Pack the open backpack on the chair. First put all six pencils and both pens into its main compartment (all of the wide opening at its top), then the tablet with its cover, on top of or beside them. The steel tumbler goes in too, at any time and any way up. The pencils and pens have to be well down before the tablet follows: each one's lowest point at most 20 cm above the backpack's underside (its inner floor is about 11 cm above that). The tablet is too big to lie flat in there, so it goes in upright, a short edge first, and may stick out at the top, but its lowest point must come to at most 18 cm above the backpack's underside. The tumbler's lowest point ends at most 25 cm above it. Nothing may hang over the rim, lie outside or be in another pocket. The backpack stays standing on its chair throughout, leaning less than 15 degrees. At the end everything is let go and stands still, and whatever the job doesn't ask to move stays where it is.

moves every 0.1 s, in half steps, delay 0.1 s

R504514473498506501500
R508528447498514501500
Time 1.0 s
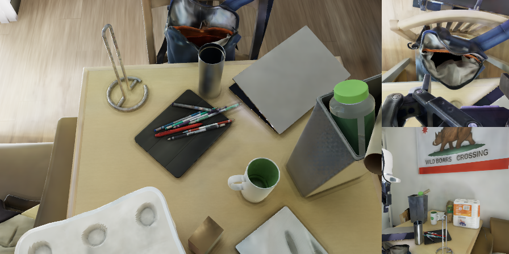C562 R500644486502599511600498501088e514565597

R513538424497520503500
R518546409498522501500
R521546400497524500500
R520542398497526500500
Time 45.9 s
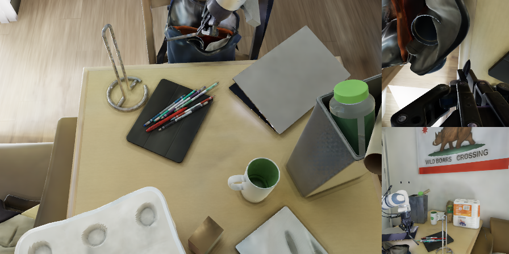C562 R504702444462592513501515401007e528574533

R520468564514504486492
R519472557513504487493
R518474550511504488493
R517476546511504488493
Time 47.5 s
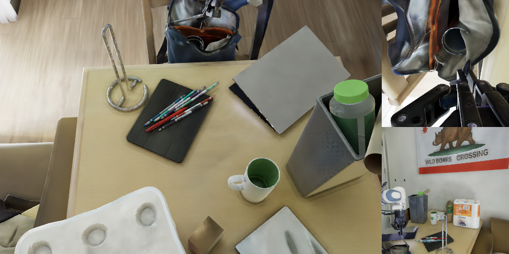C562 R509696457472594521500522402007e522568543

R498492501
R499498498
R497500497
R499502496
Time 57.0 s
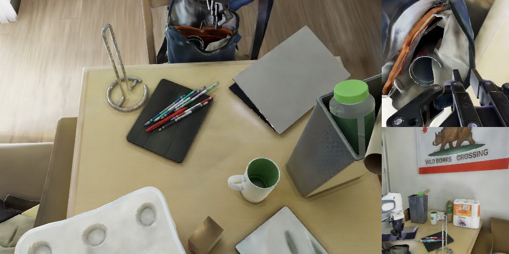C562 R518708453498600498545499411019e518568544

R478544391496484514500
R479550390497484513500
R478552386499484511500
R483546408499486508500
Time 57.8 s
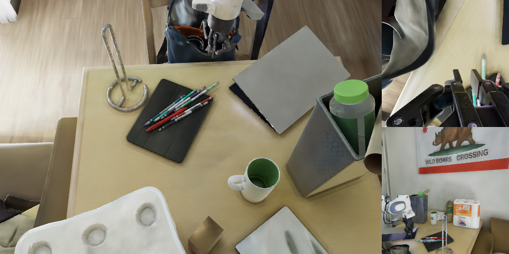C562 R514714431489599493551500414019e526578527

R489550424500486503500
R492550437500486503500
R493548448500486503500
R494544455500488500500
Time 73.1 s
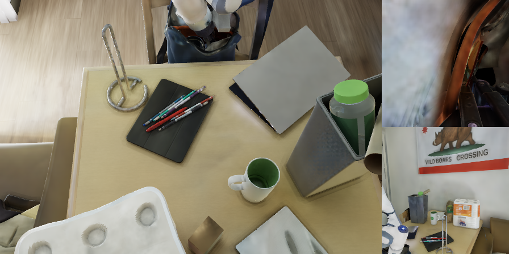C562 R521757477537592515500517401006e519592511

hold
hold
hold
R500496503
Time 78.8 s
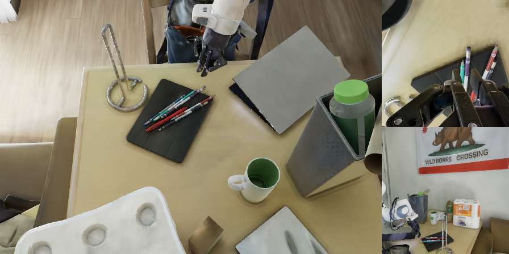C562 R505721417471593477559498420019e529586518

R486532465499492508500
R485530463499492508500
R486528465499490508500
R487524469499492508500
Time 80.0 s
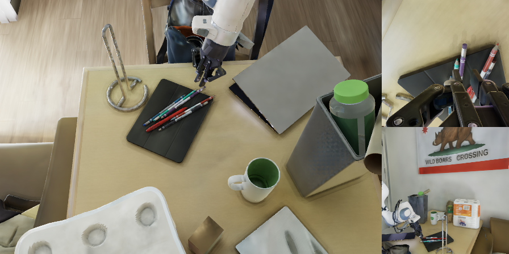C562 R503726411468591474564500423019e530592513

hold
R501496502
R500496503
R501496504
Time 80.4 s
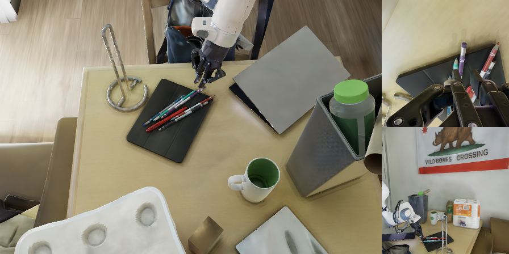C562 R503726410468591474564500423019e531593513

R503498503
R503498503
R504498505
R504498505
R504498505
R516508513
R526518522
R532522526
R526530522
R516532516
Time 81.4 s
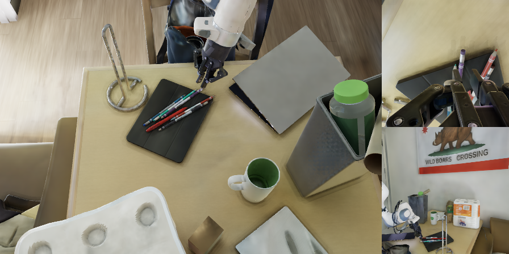C562 R505728412469591474564500423019e531593513

R506532508
R501532504
R500530503
R500528500
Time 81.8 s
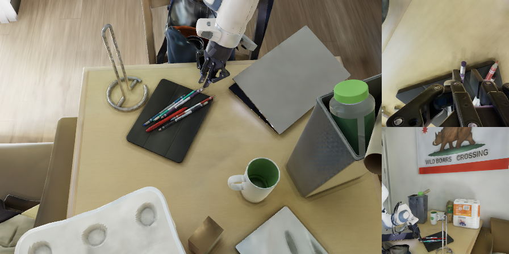C562 R507731414469592474564500423019e532594512

R502526499
R500524497
R499522496
R501520494
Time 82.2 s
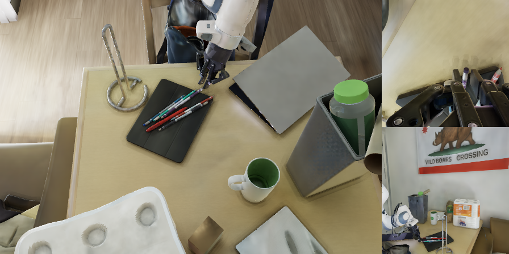C562 R507733414469592474564500423019e533595511

R501516494
R501514492
R501510492
R501510492
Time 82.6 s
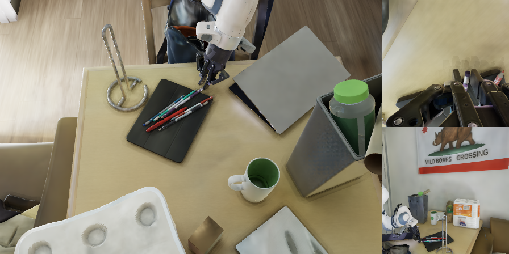C562 R507735415469592474564500423019e533596511

R501510492
R501510492
R499508493
R501506494
R499502496
hold
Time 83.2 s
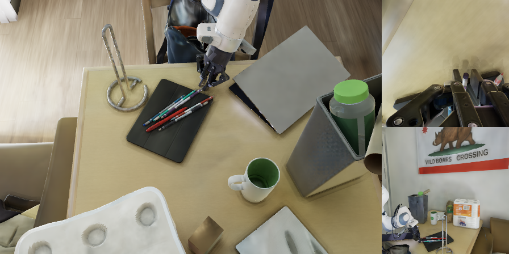C562 R507736414469591474564500423019e534597510

hold
hold
hold
hold
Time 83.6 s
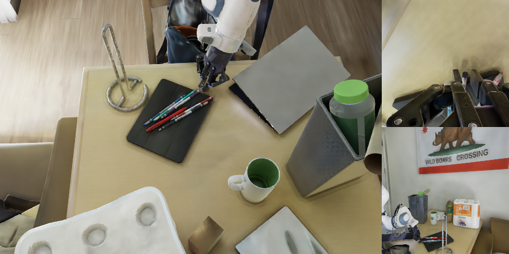C562 R506736413468591474564500423019e534598510

hold
hold
R501500504502500499481
R501500504502500499481
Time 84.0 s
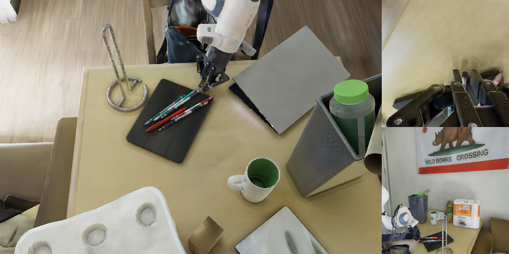C562 R507736413468591474563500422017e534598510

R501500504502500499484
R501500504503500500493
R501500504503498500493
R501500504503498500493
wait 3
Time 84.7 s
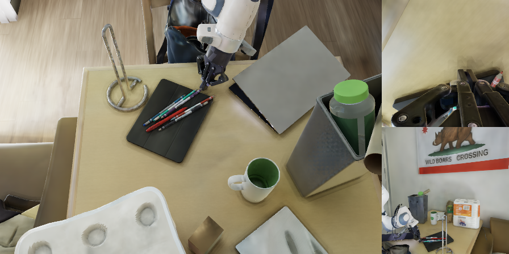C562 R507736413468591474563500422006e534598510

hold
R500484503
R500468503
R501438507502504499493
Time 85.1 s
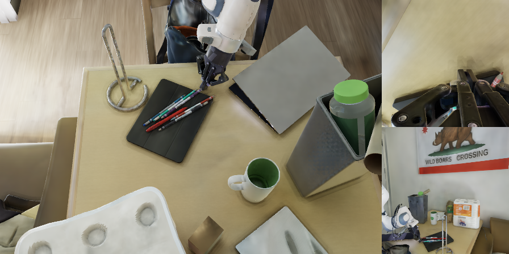C562 R507736413468591474564501423006e534597511

R503412513
R514398548508516494493
R525396586515526490493
R534398617521532488493
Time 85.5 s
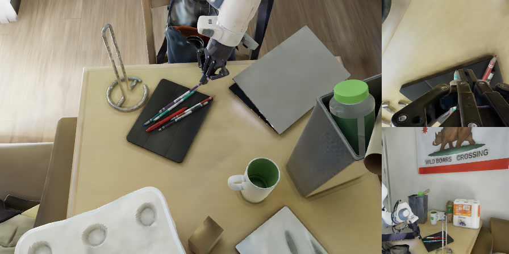C562 R506728414468592476562501421006e533592514

R542400632523536486493
R541404637523540486493
R540410639521544488493
R533424628518542488493
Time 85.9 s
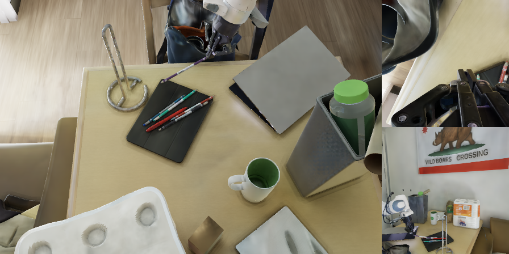C562 R512712432470595496547511412006e529579527

R529436614515540490493
R524450597512536493493
R515464568506528495493
R513474554505524496493
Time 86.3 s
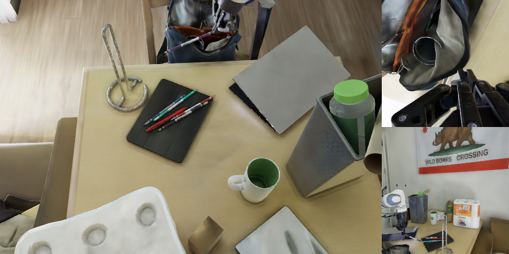C562 R517703448476597510534518408006e525571538

R510478546503524497493
R509482542504522499493
R509482536503522500493
R509484529502520499493
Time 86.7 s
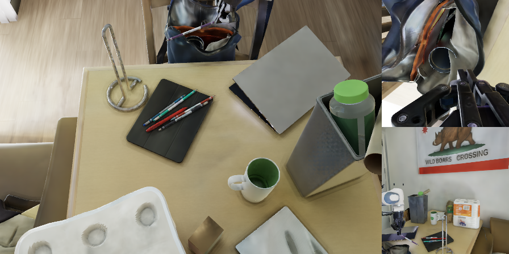C562 R518701454479596515528521406006e523569541

R508486525500518500493
R505486522500516500493
R504486520498516501493
R504486517498516501493
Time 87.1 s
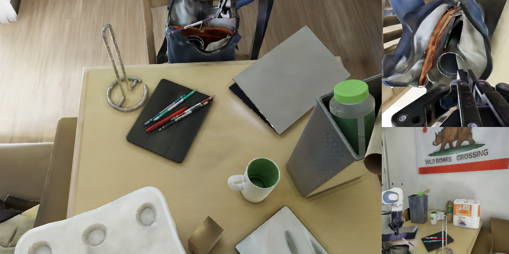C562 R520699459481596519524524406006e522568544

R504488515498516501493
R503490510498514501493
R501492504497512503493
R500494503497512503493
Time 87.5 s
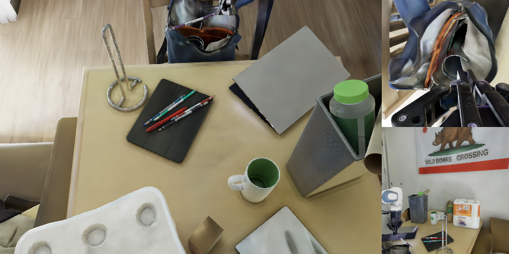C562 R520699461482596521522525406006e521567545

R498494501495510504493
R499494498495510504493
R499494498495510504493
R499496498497508503493
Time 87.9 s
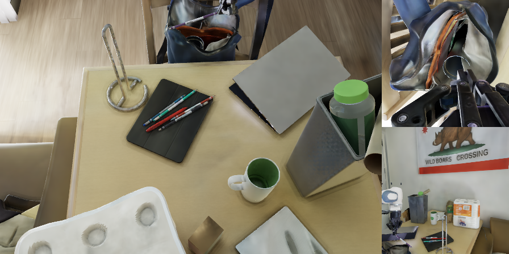C562 R521698461482596521521525405006e521567545

R496496498497506503493
R493498498
R493500498
R493500498
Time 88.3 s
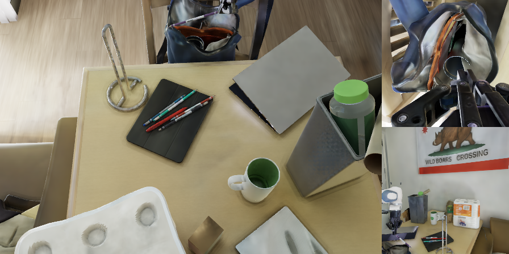C562 R521698461483596521517524404006e521567546

R496502498
R496502498
R497500497
R497500497
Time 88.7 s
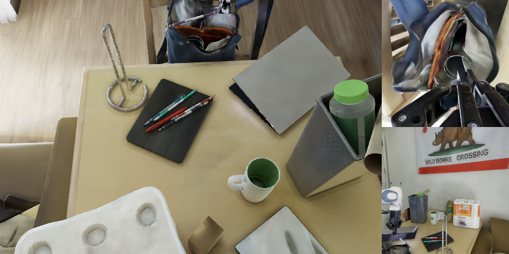C562 R521698462483596521517524404006e521567546

hold
hold
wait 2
R509496526505510496493
R518492556511520491493
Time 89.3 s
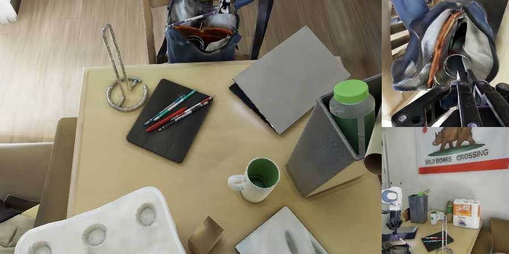C562 R520698462482596521517524404006e521567546

R521490566512522490493
R524500576514524483493
R525512580514526476493
R520542572509526470493
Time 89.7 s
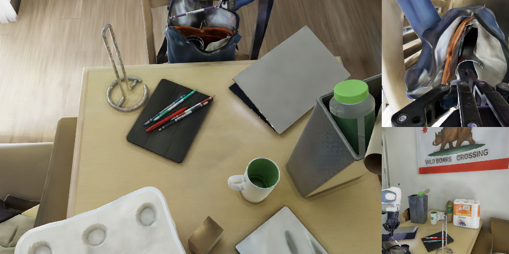C562 R522698469487596526509527404006e519566549

R513566559503524463493
R507558536500516469493
R497568518496510470493
R495578504493508470493
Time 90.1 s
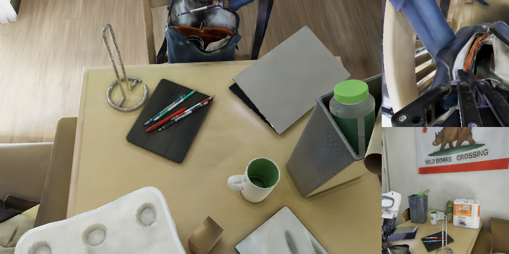C562 R524704477501596529501529404006e517565550

R492592496490506466493
R488604495489506468493
R484612493490506469493
R484614490489506471493
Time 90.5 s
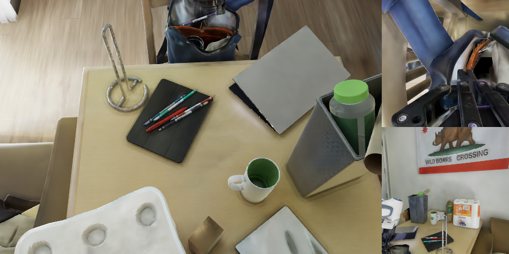C562 R524715479517596524501524403006e518567545

R487614487490504472493
R489614486491502476493
R493606482491502479493
R498584478492500484493
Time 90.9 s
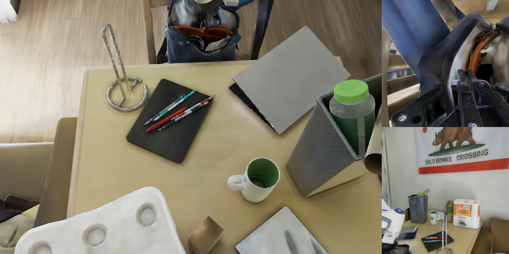C562 R521731480531593518500519402006e520573533

R501574476495500488493
R504564476495500491493
R505558475495500494493
R505554478495500494493
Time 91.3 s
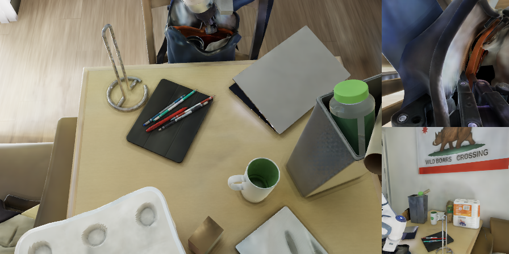C562 R521739480534592517500518402006e520579525

R505548481496500495493
R505542481496500493493
R505540481496500493493
R503538482496500493493
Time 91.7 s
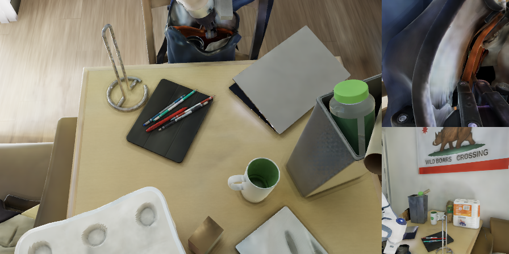C562 R521744479535592517500518402006e521583520

R503538482495500494493
R504536483496500495493
R506530485496500495493
R506524485496500495493
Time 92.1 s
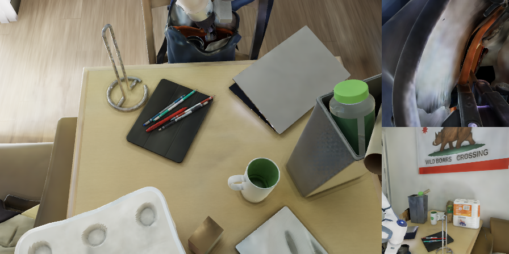C562 R521747478535592517501518402006e521585518

R506520485495502494493
R504518486496502493493
R504516486496502493493
R502516490
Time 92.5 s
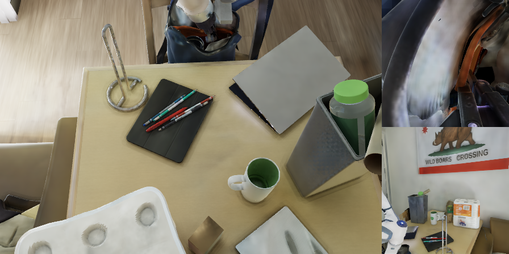C562 R521748478535592516501517402006e521585517

R502512493
R502506496
hold
R504496499
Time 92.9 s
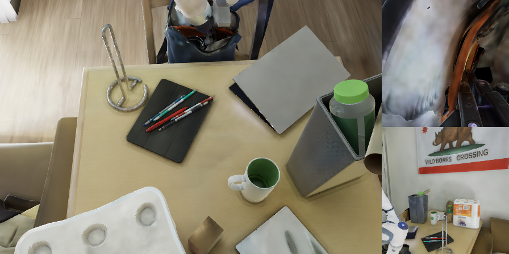C562 R521750476537592515500516401006e520587515

R504496502
R503496503
R503496503
R501496504
R501496504
R501496504
R501496504
R501496504500500500514
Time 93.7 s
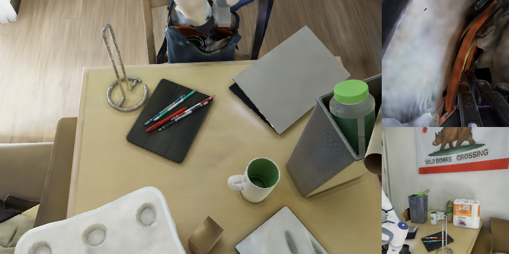C562 R521750476537592515501516401006e520588515

R501496504500500500512
R501496504500500500512
R500496503
R501494502
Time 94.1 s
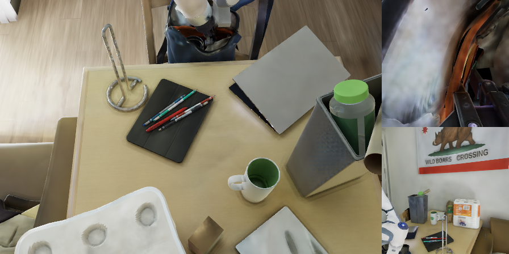C562 R521751476537592515501516401019e520588515

R501494502
R500496500
hold
hold
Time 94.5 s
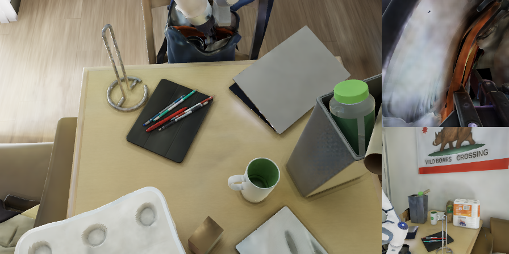C562 R521750476537591515500516401019e520587515

hold
hold
R496454498
R492408496
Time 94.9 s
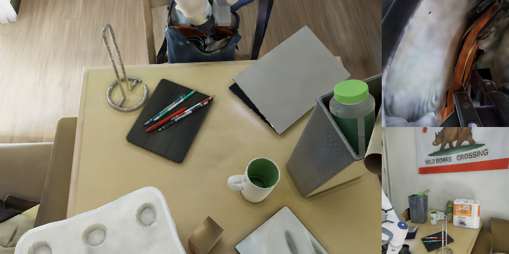C562 R521750476538591515500516401019e520586517

R489374493498496504500
R489354493498494507500
R494368492494488515500
R497388490489482522500
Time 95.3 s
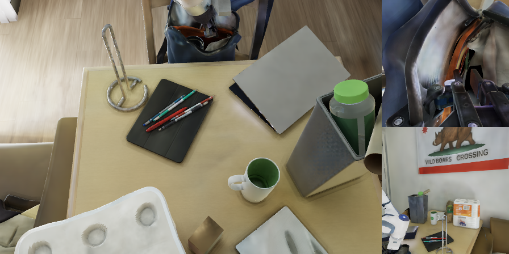C562 R519735474536592514504514401019e519578526

R499414486486474530500
R496430480482470535500
R493442472479468538500
R492444468478468539500
